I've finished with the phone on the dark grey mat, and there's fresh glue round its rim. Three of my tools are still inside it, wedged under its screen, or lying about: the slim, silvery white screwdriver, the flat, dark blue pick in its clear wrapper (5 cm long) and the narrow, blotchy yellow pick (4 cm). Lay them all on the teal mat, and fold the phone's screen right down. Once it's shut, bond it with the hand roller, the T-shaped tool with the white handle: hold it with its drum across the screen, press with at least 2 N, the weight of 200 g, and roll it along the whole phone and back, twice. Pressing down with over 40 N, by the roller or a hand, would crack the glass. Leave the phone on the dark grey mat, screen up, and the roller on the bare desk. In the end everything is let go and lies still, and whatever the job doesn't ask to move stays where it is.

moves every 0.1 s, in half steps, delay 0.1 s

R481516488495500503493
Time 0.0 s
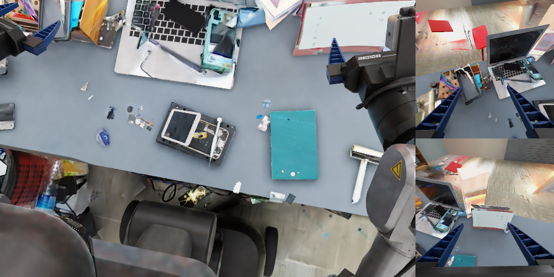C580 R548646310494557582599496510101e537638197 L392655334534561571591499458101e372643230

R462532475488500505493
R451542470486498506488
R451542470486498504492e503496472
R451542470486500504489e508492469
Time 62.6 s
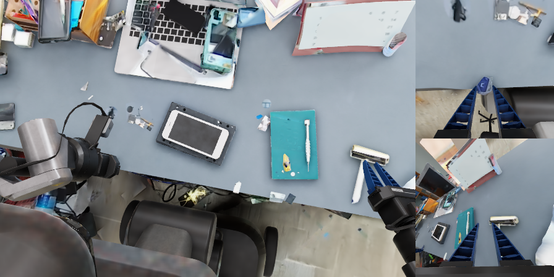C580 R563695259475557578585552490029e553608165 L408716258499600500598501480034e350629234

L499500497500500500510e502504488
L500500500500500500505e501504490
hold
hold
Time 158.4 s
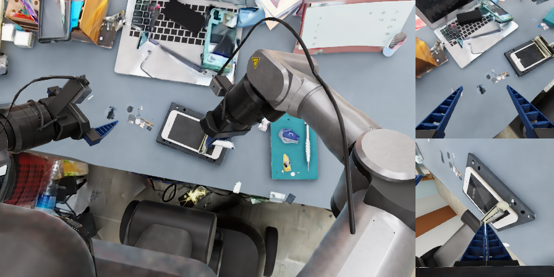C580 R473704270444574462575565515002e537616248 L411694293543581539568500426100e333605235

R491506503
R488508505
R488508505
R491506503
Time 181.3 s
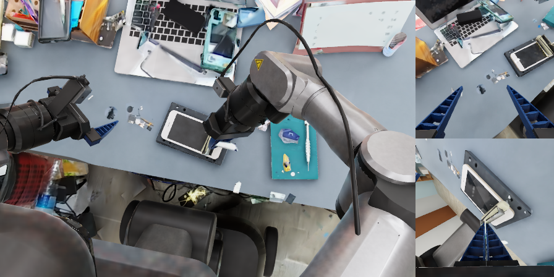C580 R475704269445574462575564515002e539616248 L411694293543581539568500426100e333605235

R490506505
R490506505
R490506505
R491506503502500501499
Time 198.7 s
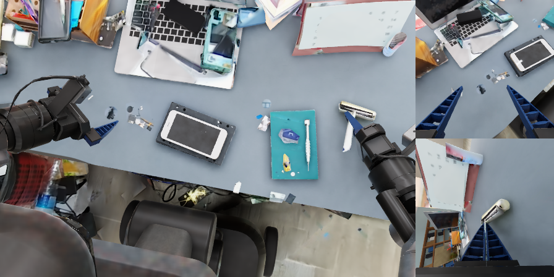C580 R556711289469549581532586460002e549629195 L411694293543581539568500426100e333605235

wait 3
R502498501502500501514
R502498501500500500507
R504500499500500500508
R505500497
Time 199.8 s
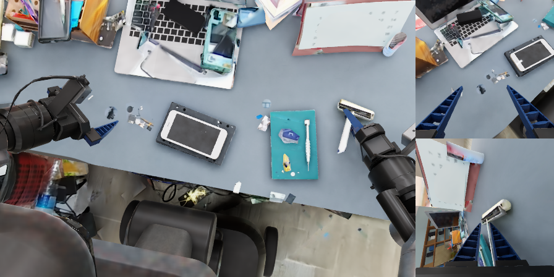C580 R556710289468549581532586461022e549629195 L411694293543581539568500426100e333605235

R504498493500500500505
R503496490
R504492487500500500507
R507490483500500500507
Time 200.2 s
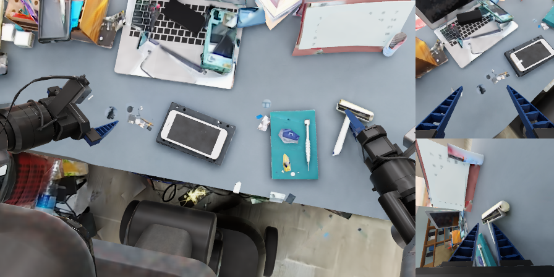C580 R556710288468549581532586461030e549628194 L411694293543581539568500426100e333605235

R512486475500502500512
R512482468500500500508
R514480462498500499511
R513478464497500501507
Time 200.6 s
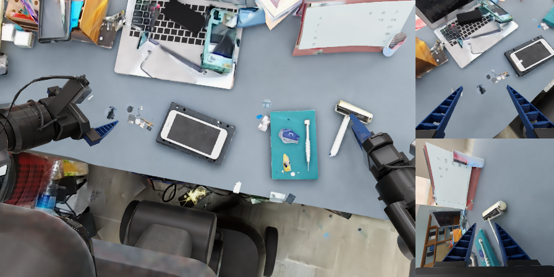C580 R558706283468549581532586461044e551625189 L411694293543581539568500426100e333605235

R510466470497500495511
R507454477496500486508
R503444484495500482514
R498440487493498481510
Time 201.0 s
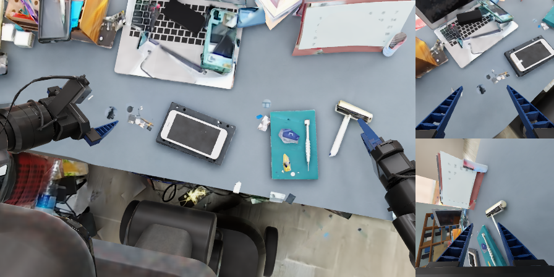C580 R561698278472552581537583459059e555617180 L411694293543581539568500426100e333605235

R497438489493498481509
R497440489493498481500
R497466491495498490500
R495492494
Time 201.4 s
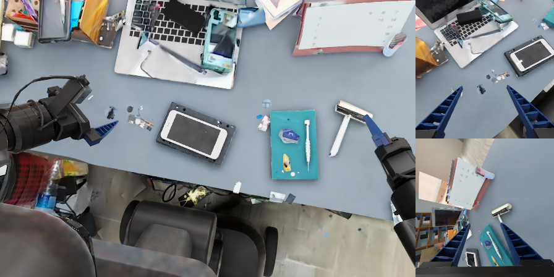C580 R561686277479558579547576456070e560603173 L411694293543581539568500426100e333605235

R499502496
hold
hold
hold
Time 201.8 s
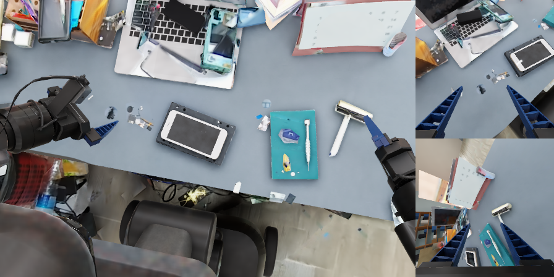C580 R561686276479559578548576456070e561601173 L411694293543581539568500426100e333605235

hold
hold
hold
hold
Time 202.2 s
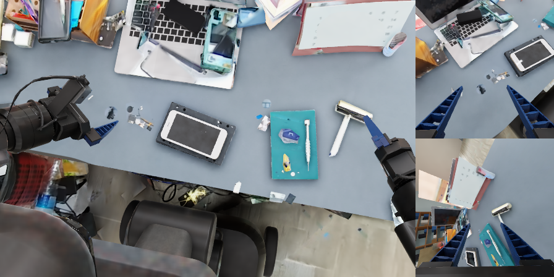C580 R561686276479559578548576456070e561601173 L411694293543581539568500426100e333605235

hold
hold
hold
hold
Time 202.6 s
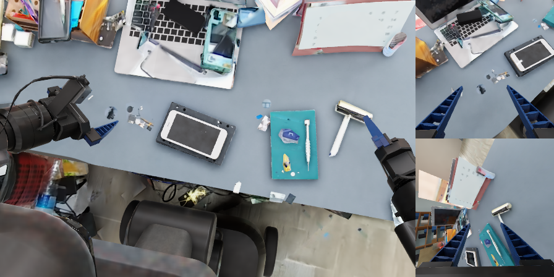C580 R561686276479559578548576456070e561601173 L411694293543581539568500426100e333605235

done
